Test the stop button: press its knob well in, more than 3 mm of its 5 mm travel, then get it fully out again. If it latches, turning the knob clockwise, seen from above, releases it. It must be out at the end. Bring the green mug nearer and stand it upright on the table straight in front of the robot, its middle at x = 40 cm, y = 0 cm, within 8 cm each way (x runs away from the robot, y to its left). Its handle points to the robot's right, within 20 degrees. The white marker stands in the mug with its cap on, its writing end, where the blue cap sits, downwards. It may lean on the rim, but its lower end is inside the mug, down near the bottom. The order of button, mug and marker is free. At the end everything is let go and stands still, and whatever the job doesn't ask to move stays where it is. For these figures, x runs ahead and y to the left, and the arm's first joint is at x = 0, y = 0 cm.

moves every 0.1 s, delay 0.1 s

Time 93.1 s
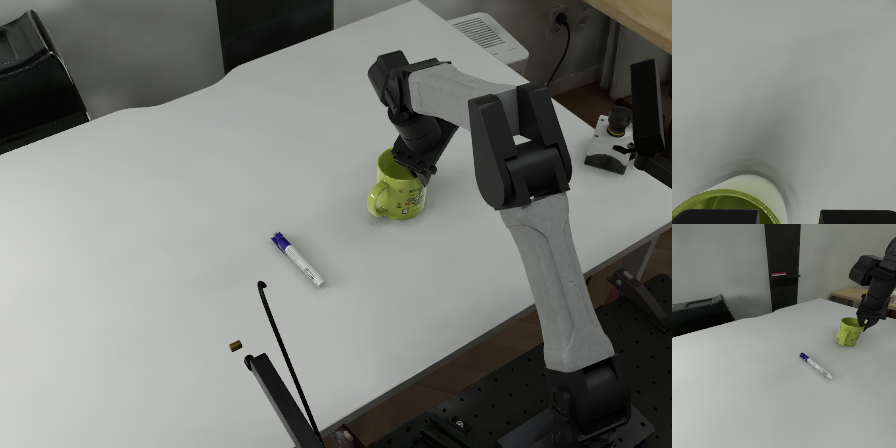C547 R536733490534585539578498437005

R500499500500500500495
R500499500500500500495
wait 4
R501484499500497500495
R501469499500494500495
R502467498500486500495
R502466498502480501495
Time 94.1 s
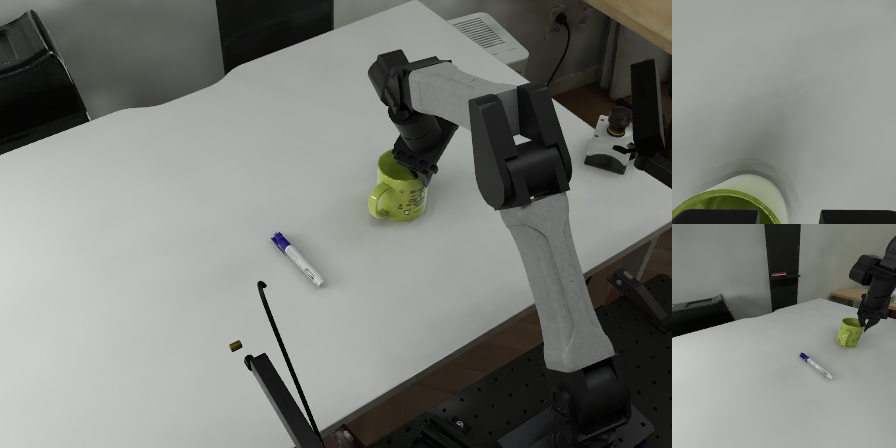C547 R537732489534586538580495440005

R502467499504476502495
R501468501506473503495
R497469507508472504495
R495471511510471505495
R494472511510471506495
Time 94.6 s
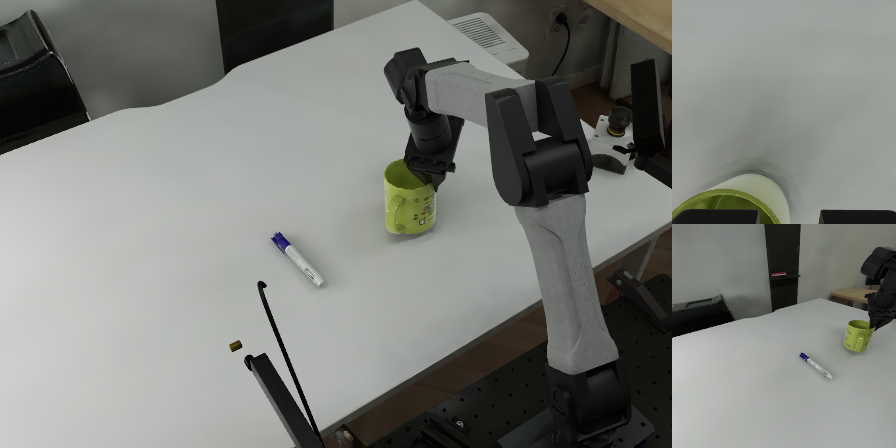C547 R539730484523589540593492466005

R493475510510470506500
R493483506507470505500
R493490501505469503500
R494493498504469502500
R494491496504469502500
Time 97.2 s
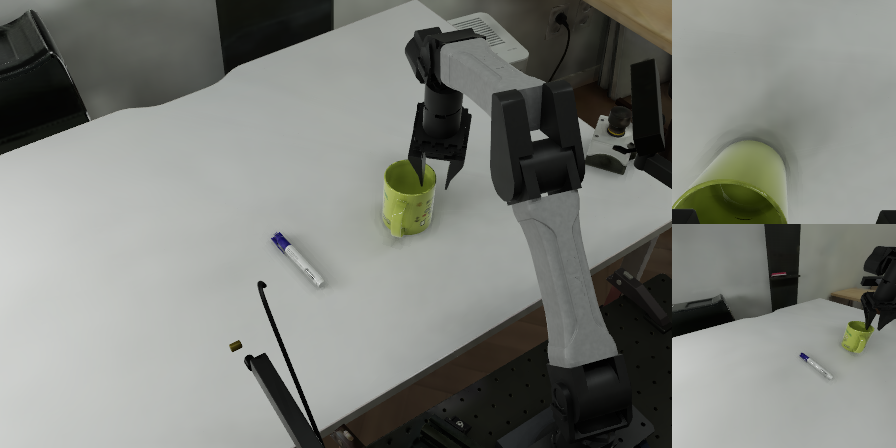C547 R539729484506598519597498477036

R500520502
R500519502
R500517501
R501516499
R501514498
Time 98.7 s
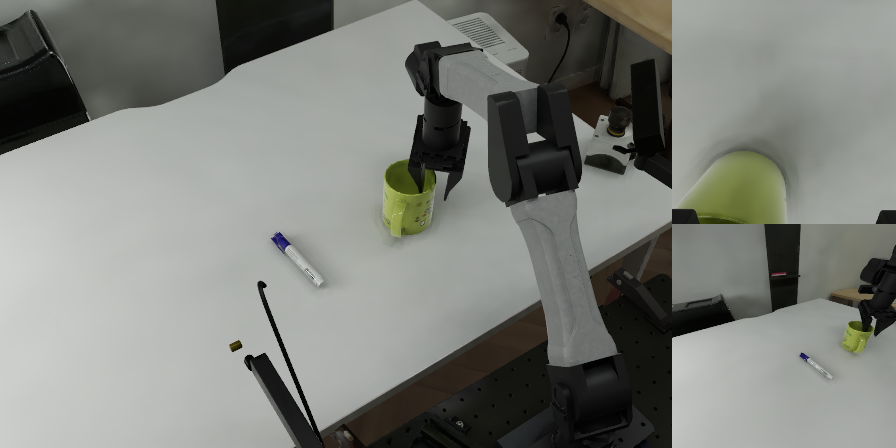C547 R539735484506598518597498476022

R500499500500500500478
R501499500500500499494
R501499499500500499494
R501499499500499499494
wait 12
R501493500
R501487500
R501481500
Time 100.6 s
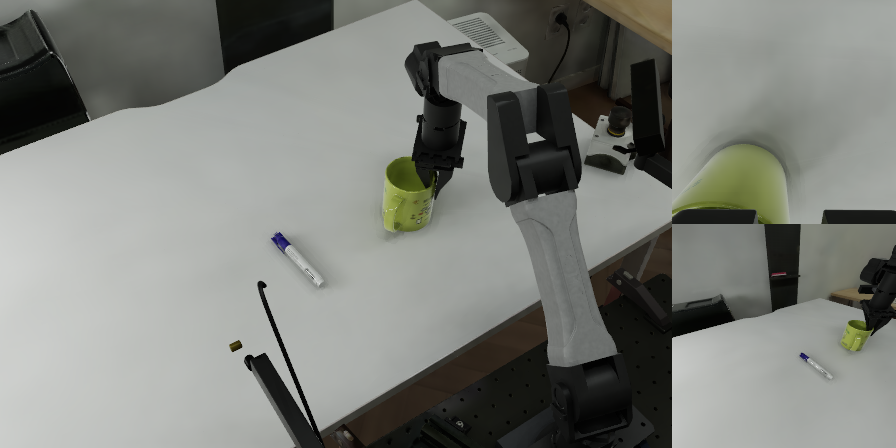C547 R539735484506598518597498476006

R499475501
R495476505502501503494
R493480508504501504494
R492486508504501505494
R492487507503501505494
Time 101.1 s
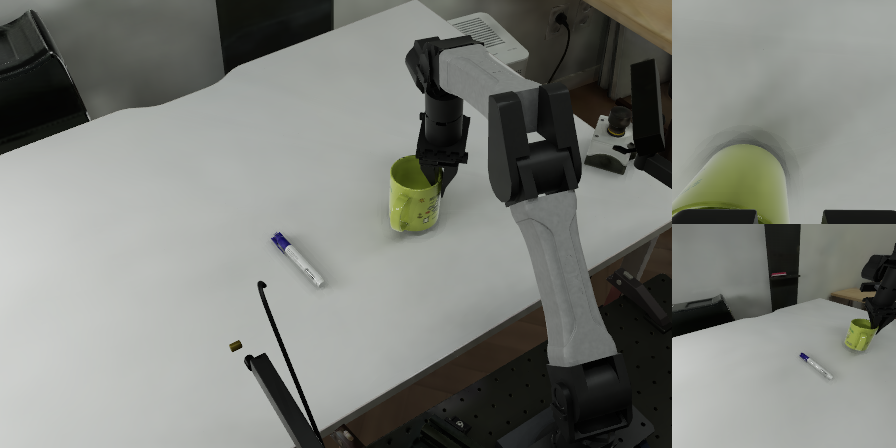C547 R541732482510598515597494476006

R492487508504501505494
R492487508504501505494
R493488509504501504494
R493489508504501504494
R494491506503501503494
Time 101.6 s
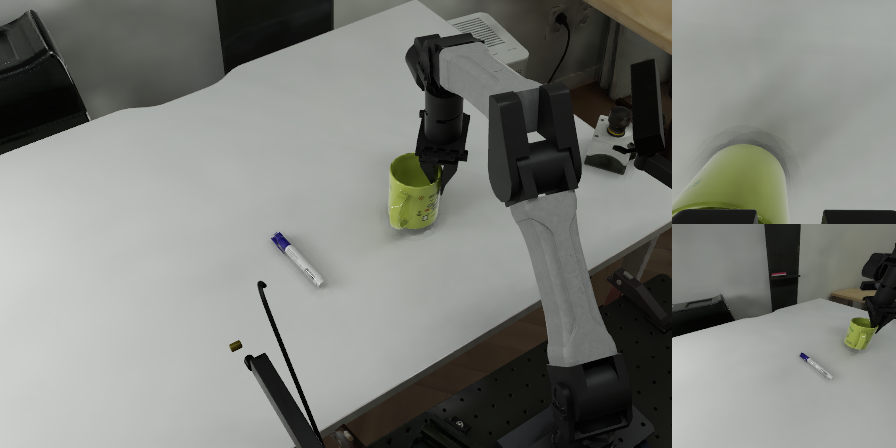C547 R541731483509598516597495476006

R496496502
R498497501
R499497501
R499497501
R500497501
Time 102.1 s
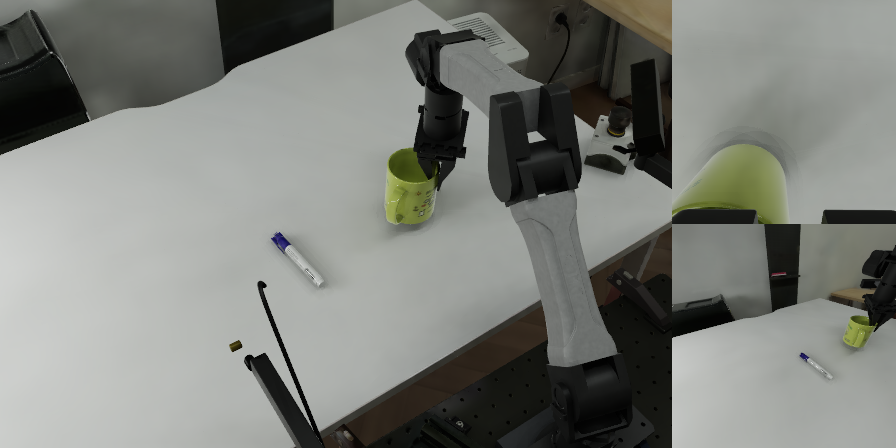C547 R540730484507598517597497476006

R500497501
R500497501
R500497501
R500497501
R500497501
R500498501
R500497500501491501494
R500497498501483500494
R500498496500476500494
R501500493499472500494
R501502492498470500494
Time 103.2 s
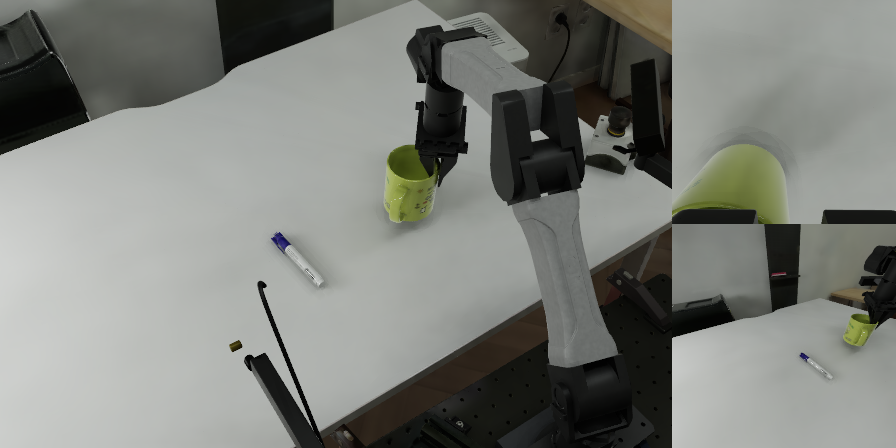C547 R540728484504598520599499487006

R501504492498469499494
R500504492498468499494
R499503492499468499494
R498503491499467500494
R496503490499467500494
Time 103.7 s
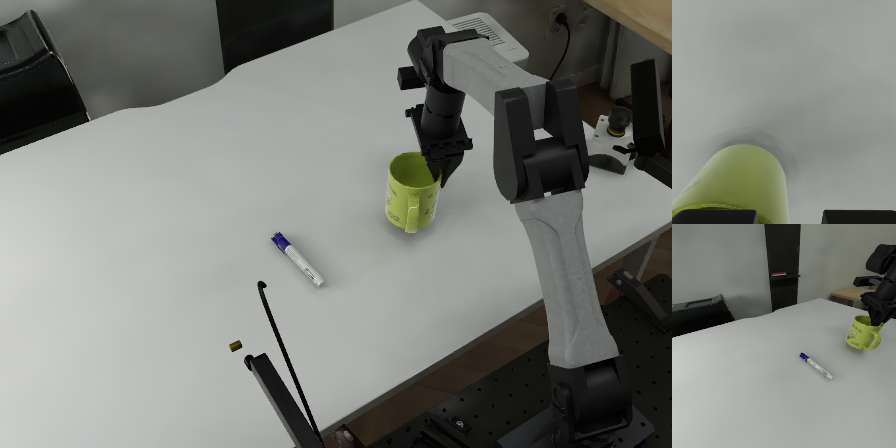C547 R540727482497598519597499524006

R495503490499467500494
R494504490499467500494
R494504490498467500494
R494505489498467499494
R494505488498467499494
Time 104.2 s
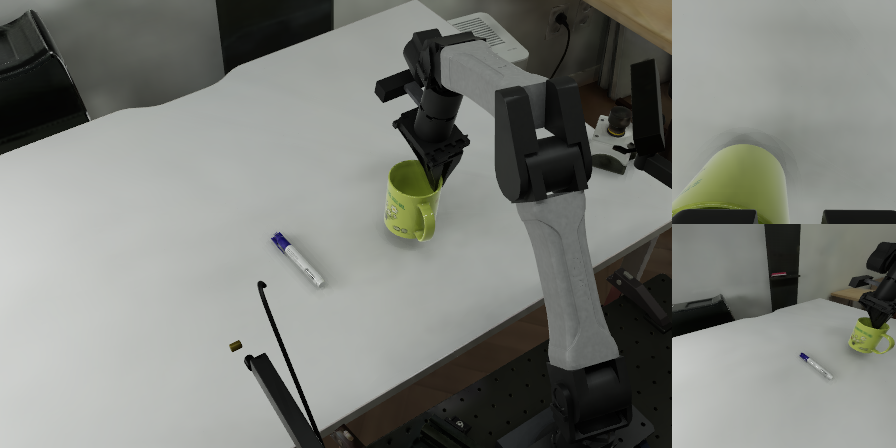C547 R539727480490598518584499554006

R495506486497467499494
R494505485497468499494
R494505484497468499494
R495505482497468499494
R494506482497467499494
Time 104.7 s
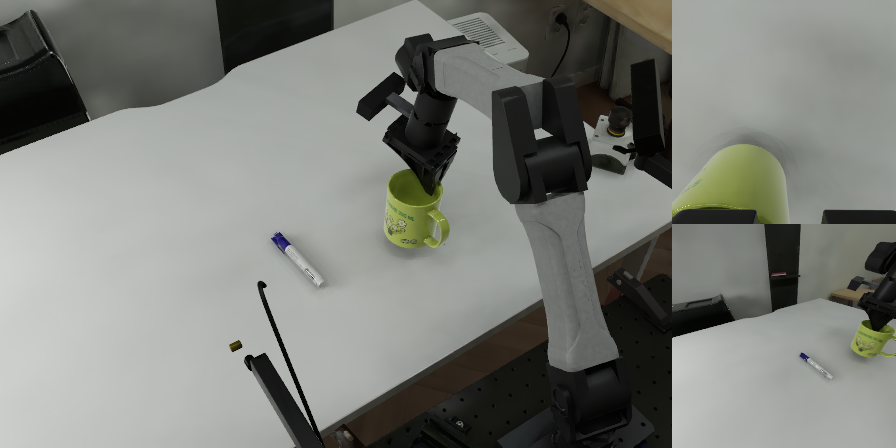C547 R536727477484598513560499580006

R494506482497467499494
R494506481497468499494
R494507480497468498494
R494507479497468498494
R494507479496468498494
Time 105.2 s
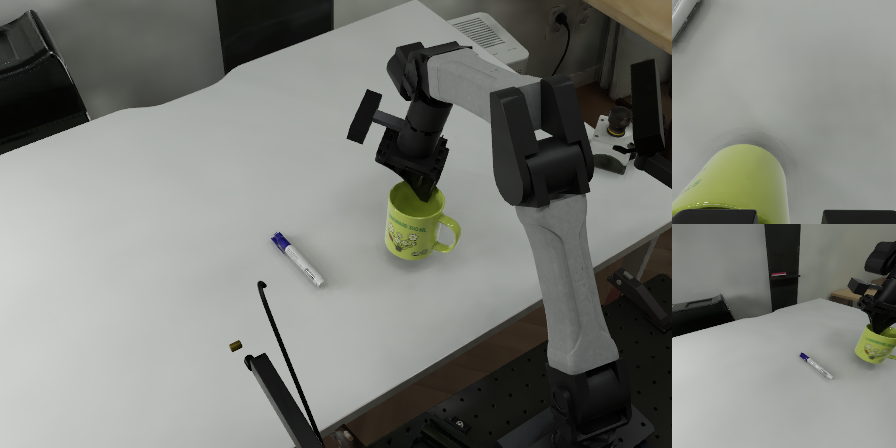C547 R533726472480598507524498597006

R495508478496468498494
R496508476496468498494
R497509473496468497494
R497509473496468497494
R496509474496467497494
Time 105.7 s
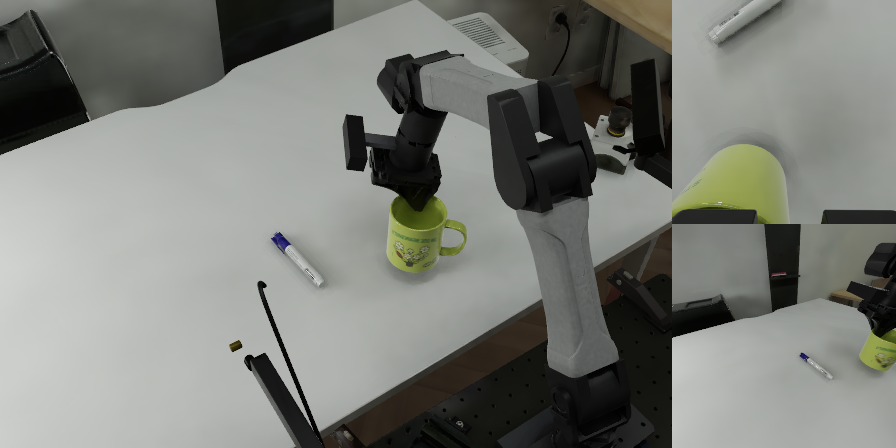C547 R530727467479598501492497600006

R496510474496468497494
R497512473495468497494
R499515474495470497494
R500517476495474497494
R502517479496478497494
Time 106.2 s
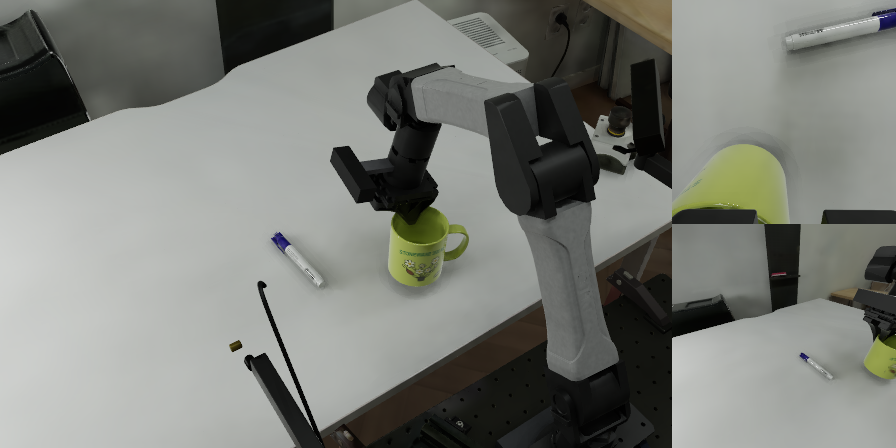C547 R527728460480598493455497589006

R502514484496484497494
R502513489497489497494
R502514492497493498494
R503516492497495497494
R504519490496496497494
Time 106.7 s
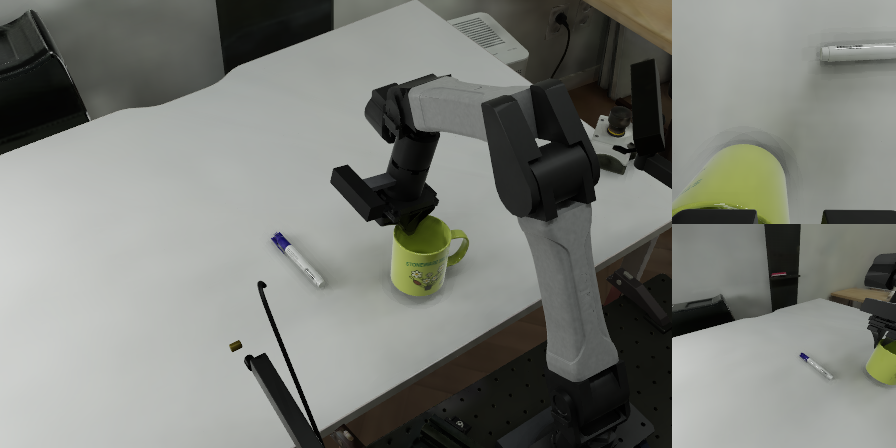C547 R527731459481598491445497584006

R504519490496496497494
R504517490496497497494
R504515490496497496494
R504513490496497496494
R505513490495497496494
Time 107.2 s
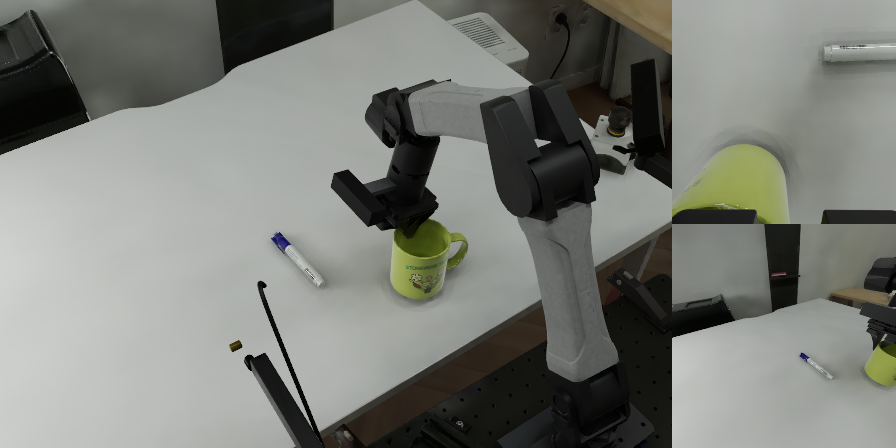C547 R527732459481598491445496583006

R505513490495497496494
R506512490495498496494
R506512491495499496494
R506511492496499496494
R505509494497499497494
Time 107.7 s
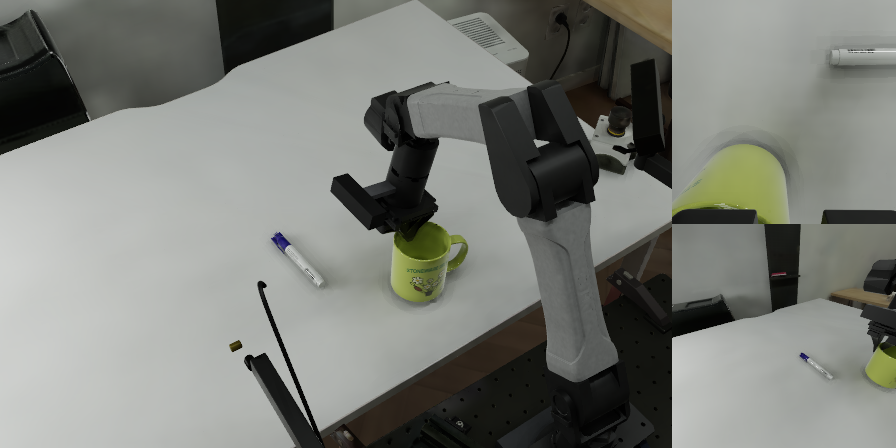C547 R527733457482598489443499582006

R503507497
R502503499
hold
hold
R500500501500501500530
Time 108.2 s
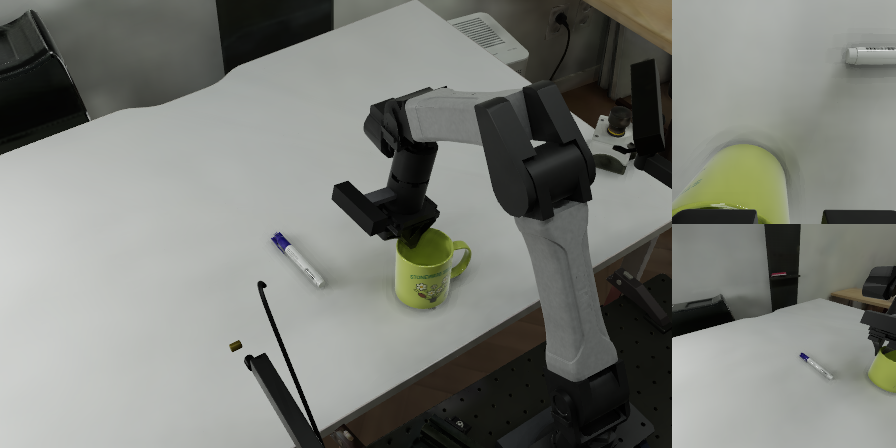C547 R528735456484598487442501582006

R500500501500501500530
R499500501500501500527
R498500503501501501505
R498500503
R498500503
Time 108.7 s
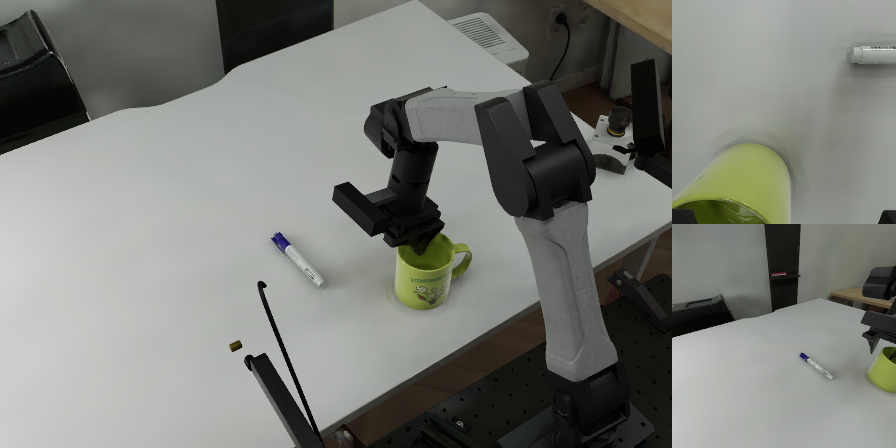C547 R528735455485598486442503582036

R498500503
R498500503
R498500503
R498500503
R498500502
hold
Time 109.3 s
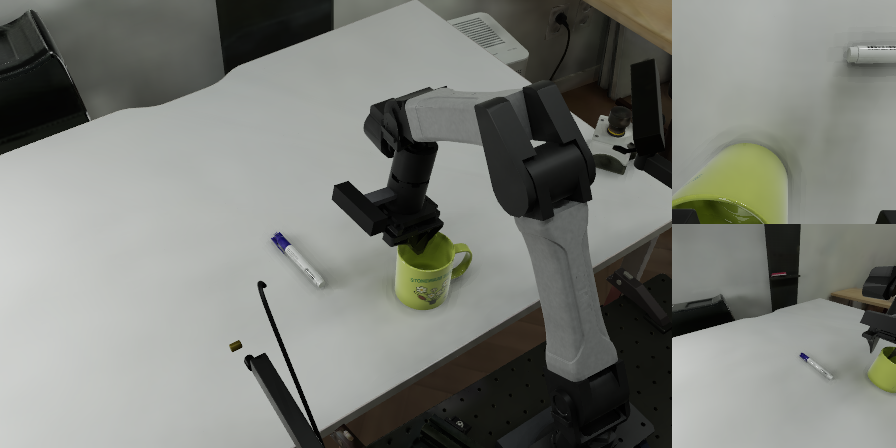C547 R528735456484598487443502582036

hold
hold
hold
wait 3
R500500500500500500464
R500500499500499500464
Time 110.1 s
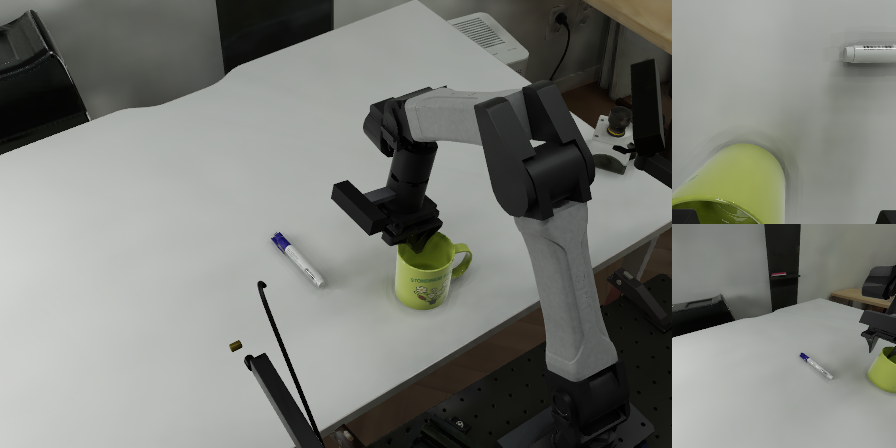C547 R528735456484598487443501582029

R500500499500500500478
R500500500500499500494
R500500500500499500494
R500500500500499500494
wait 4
R501496500500498500494
R501492501500496500494
R502491502500491500494
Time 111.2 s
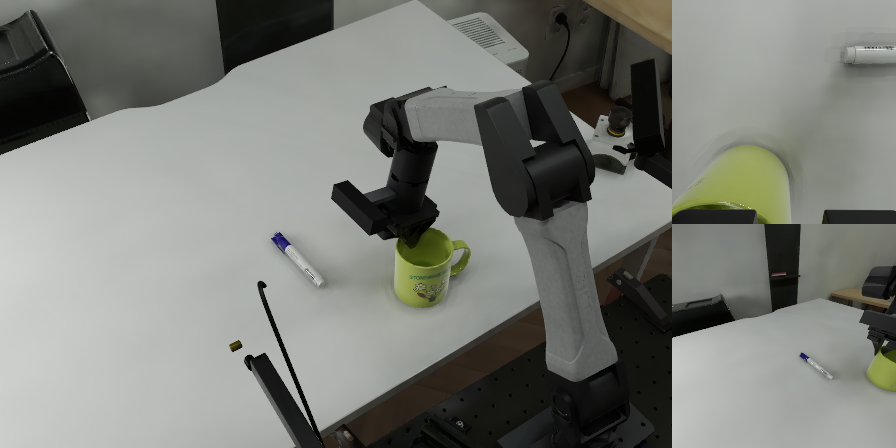C547 R528735456484598487442501582007

R504490503500487500494
R505494502500485500494
R506498500499484499494
R507501499499489499494
R507503499499493498494
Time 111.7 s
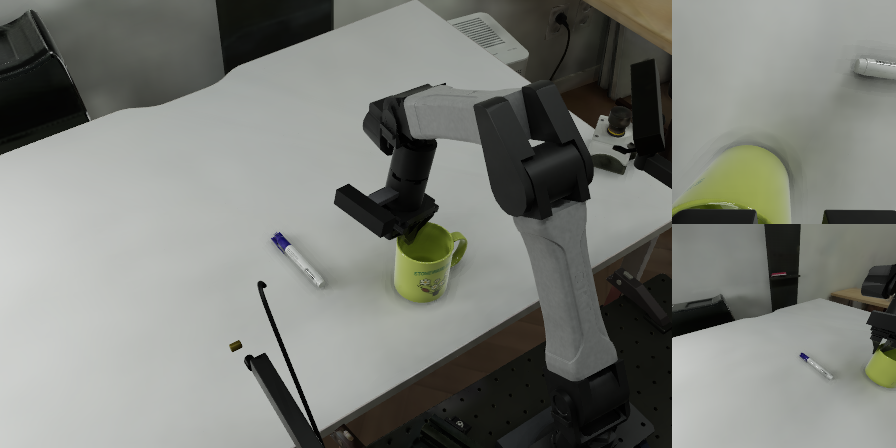C547 R527735457485598486430500571007

R507500499499496498494
R507500499
R507500499
R507500499
R507500499
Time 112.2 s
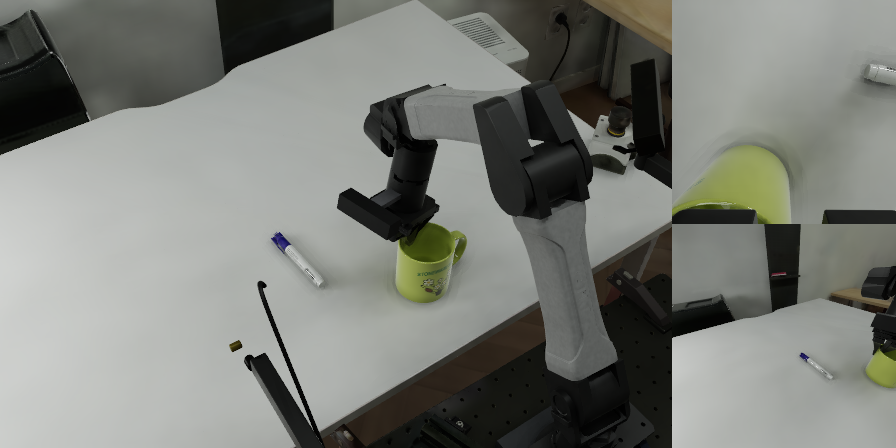C547 R527735457485598485426500568007

R507500499
R506500499
R505500499
R504500499
R503500499
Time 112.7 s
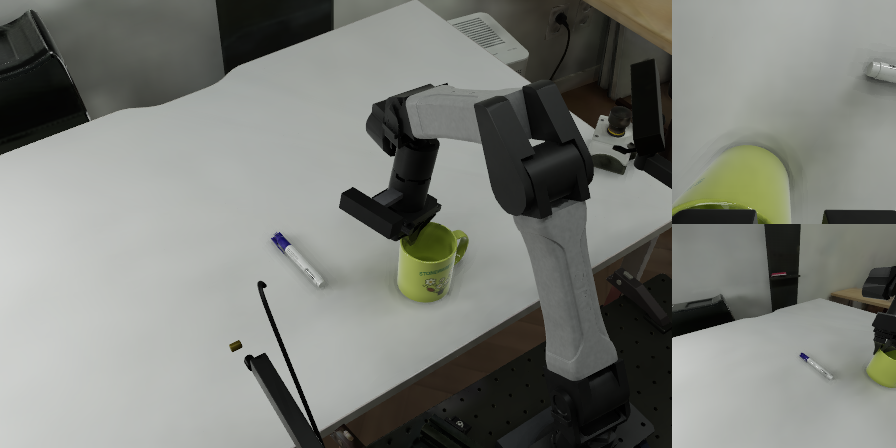C547 R528735458485598484426500567007

hold
R501500500500501500530
R501500500500501500530
R500500500500501500526
R497500501501500501505
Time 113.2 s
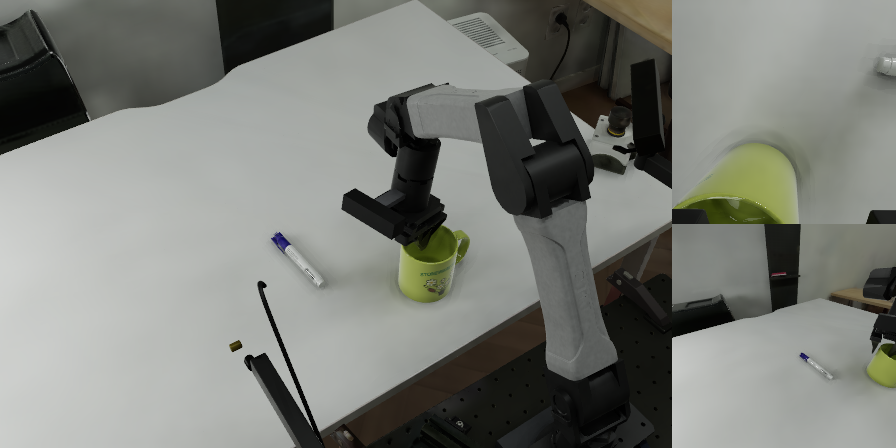C547 R530735457488598483426503568035

R495500501
R495500501
R495500501
R496500501
R497500501
R498500500
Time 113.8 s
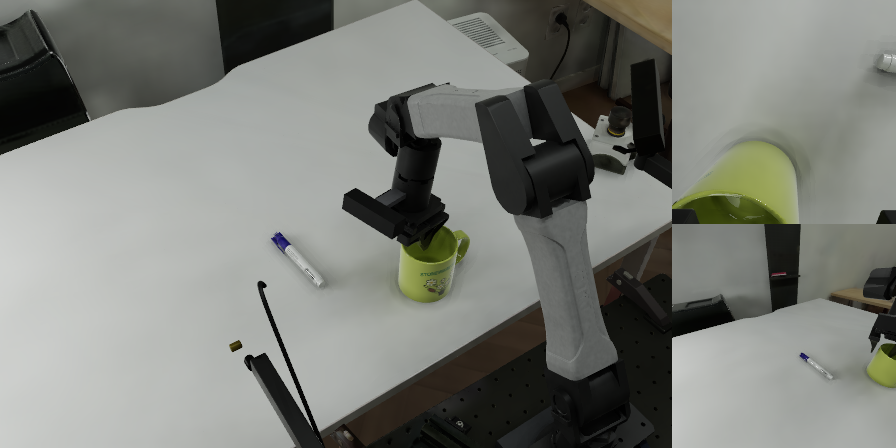C547 R530735457488598484427502568036

R498500500
hold
hold
hold
R501481499
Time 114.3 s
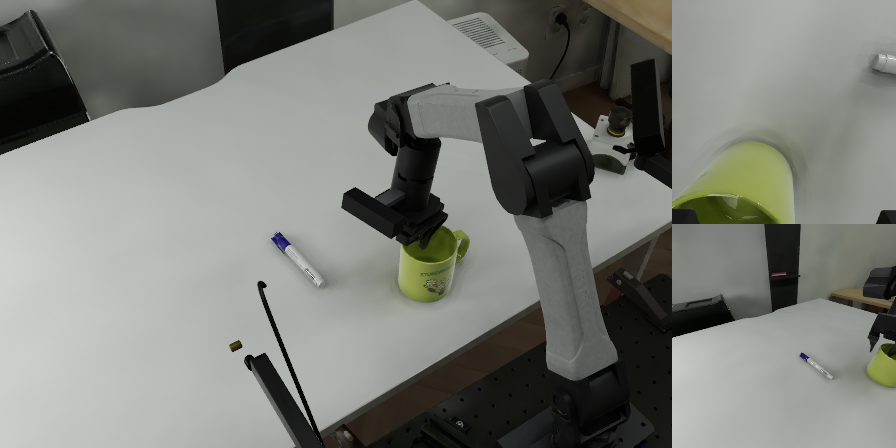C547 R529735458487598484427501568036

R502461500
R498450499500505504500
R495445497501510508500
R493454490501516512500
R491463487500520514500
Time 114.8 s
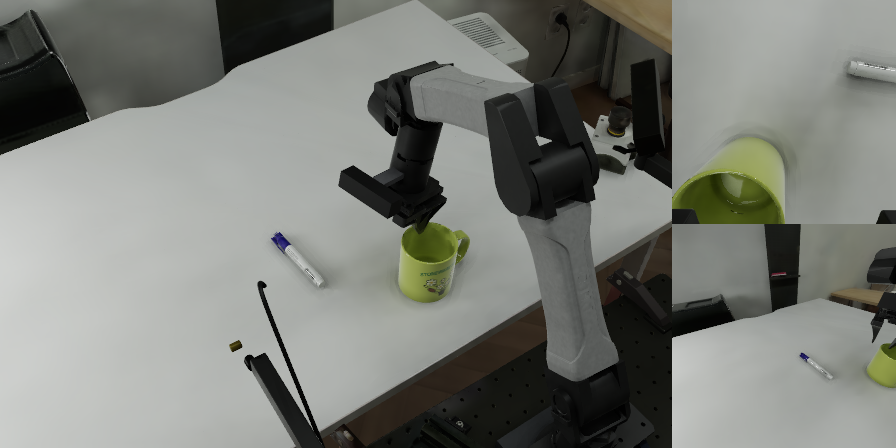C547 R527723458481597486431497572036

R490473487500523515500
R489481488500524516500
R487484491501525516500
R485483495502525517500
R483481498503525518500
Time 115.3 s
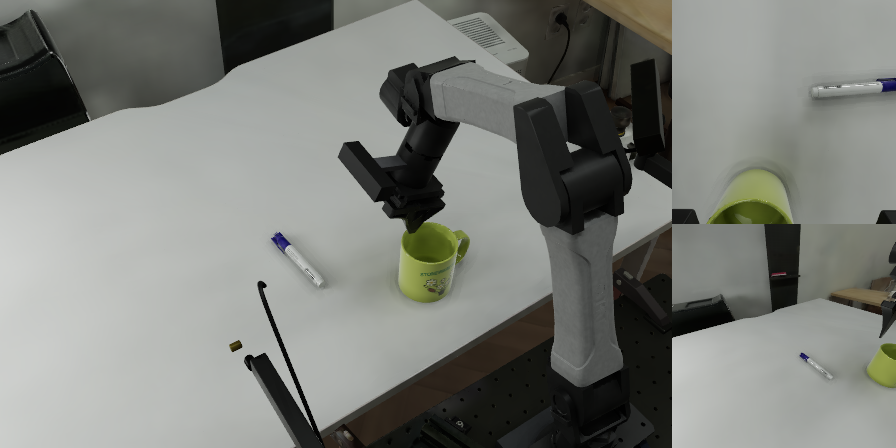C547 R524718452464593491452490587036

R482481498504525519500
R481482498504525519500
R481482498504525519500
R480482499504525519500
R479482499505524519500
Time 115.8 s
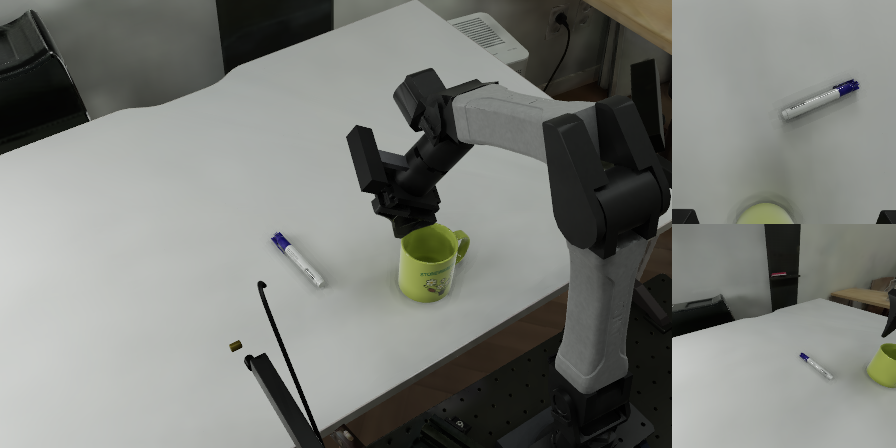C547 R519715448446584508487482598036

R479483499505524519500
R479484500505525519500
R480486501504525519500
R482487503505526518500
R484488504505527518500
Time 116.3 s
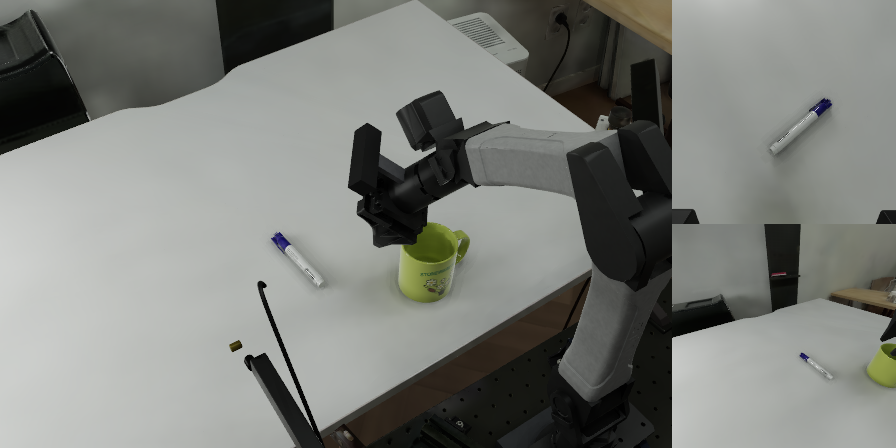C547 R513715444436573524515482597036

R485489504506527518500
R485492504506528518500
R485494505506528519500
R486499505506528519500
R486503506506529520500
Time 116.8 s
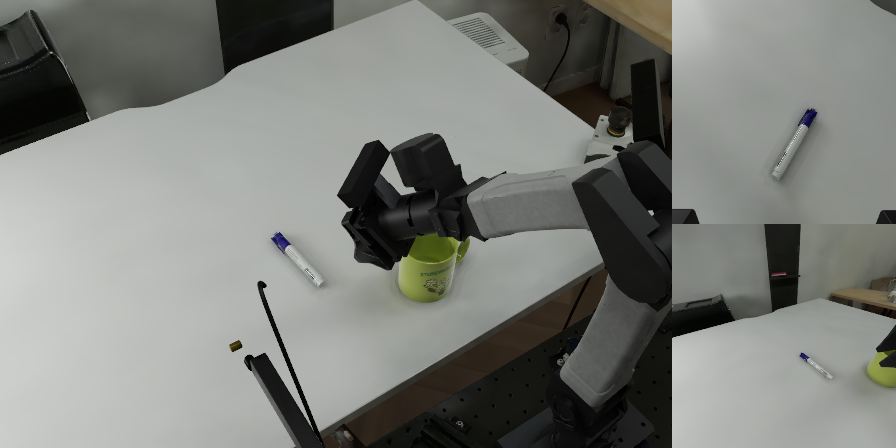C547 R507719439435561546548486587036

R487509507506528519500
R488512509506525518500
R492515510505523515500
R496504511505517512500
R495498512506515511500
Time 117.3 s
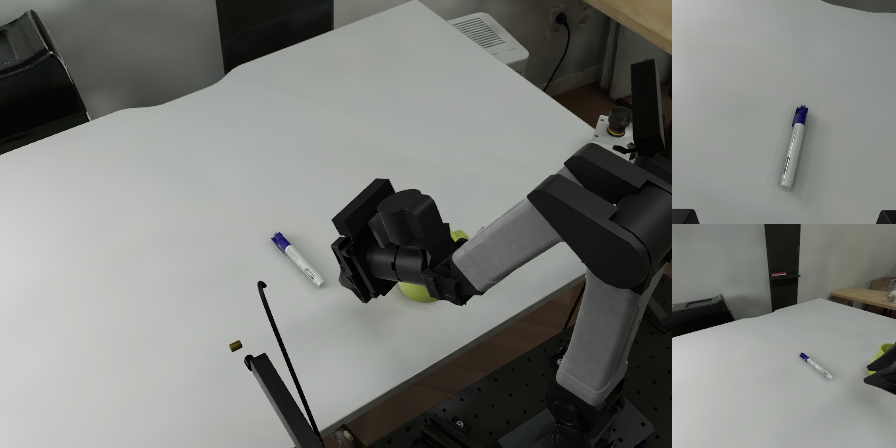C547 R503728437440552561567493573036

R495496511507513511500
R496503507505511509500
R499508503503509506500
R500505504503509505500
R499501504503508505500
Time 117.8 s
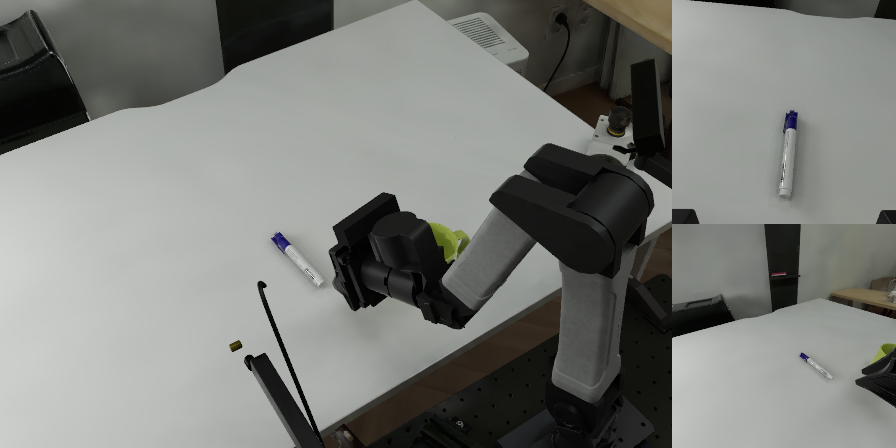C547 R501732438443544570576497564036

R499501503503508505500
R501504502502507505500
R502505502502506503500
R503503502502505502500
R502499503502504502500
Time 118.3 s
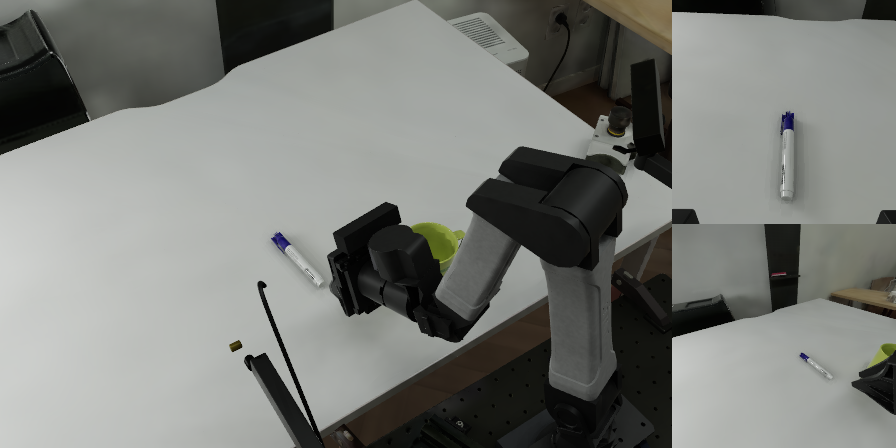C547 R500734438445541573580499560036

R502497503502503502500
R502498502501503501500
R503500501
R504501501
R503501501
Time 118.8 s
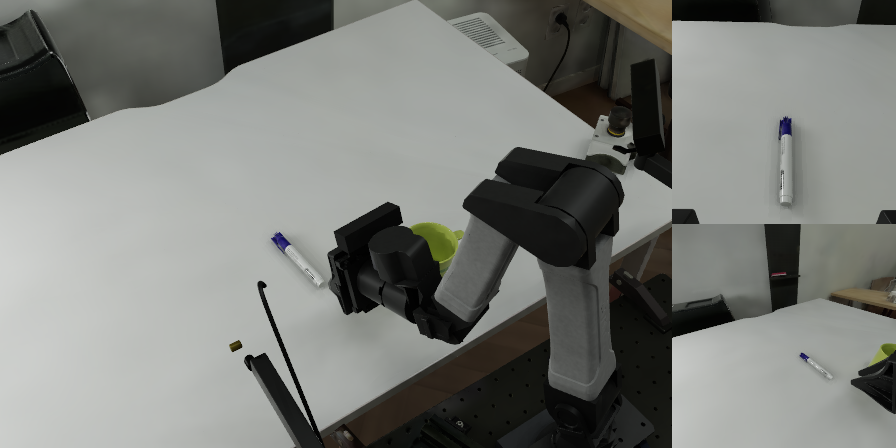C547 R500733439446539575581500559036

R502501500
hold
hold
hold
hold
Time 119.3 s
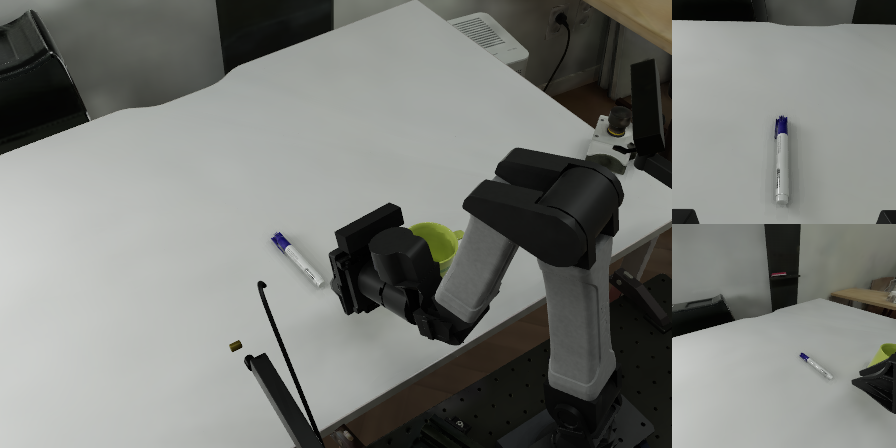C547 R501733439447539575582500558036

R492508510
R484516519
R478520527
R476513528
R479504527503499503500
R482502522503498503500
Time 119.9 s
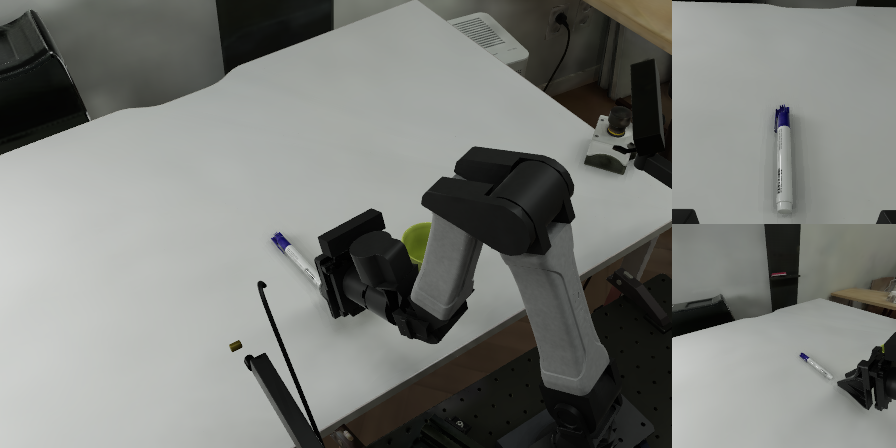C547 R495742445449541575582499557036

R485504518502498502500
R489505515502498501500
R491504513
R492502512
R493501511502499501500
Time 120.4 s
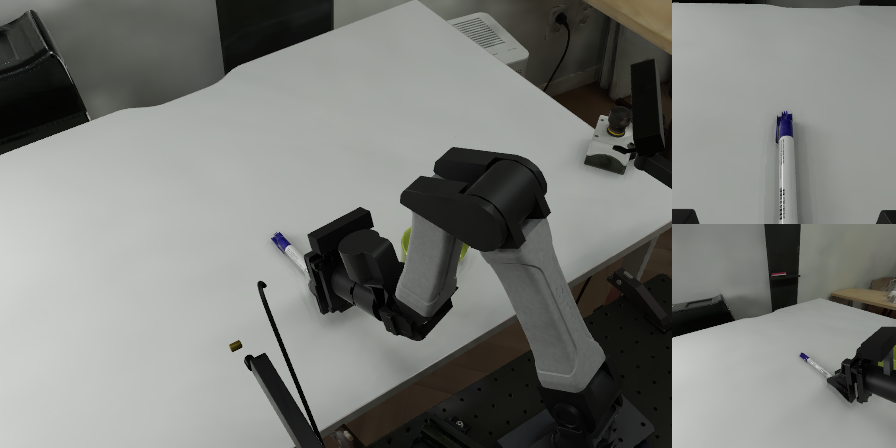C547 R492746449448541575582500557036

R493501511502499501500
R494502511
R495502510
R496500509
R497499507
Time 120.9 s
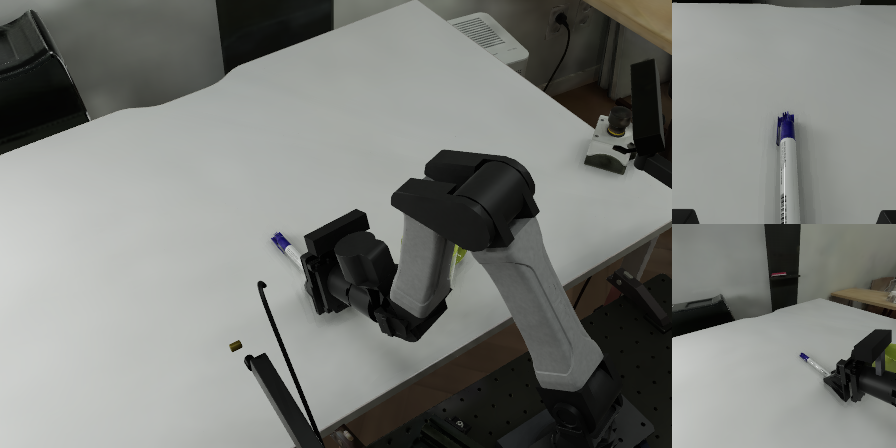C547 R490748451448540575582500557036

R498499506
R498499506
R498500506
R499500505
R499500502
